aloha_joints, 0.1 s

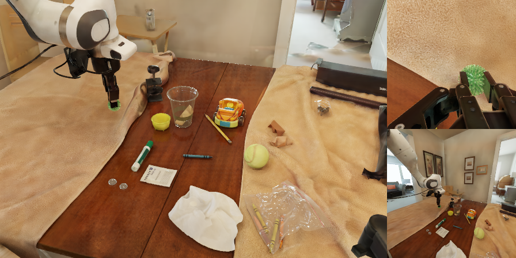R joints 27 28 -8 -116 11 147 48, 588 209 83, 6 7 -100, 59 80 9, 24. Camera -34 -444 595, 70 41 -58, 51 -86 0
[0.471, 0.482, -0.140, -2.024, 0.185, 2.573, 0.837, 0.27]

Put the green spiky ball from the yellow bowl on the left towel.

[0.539, 0.532, -0.179, -1.948, 0.133, 2.476, 0.979, 0.00]
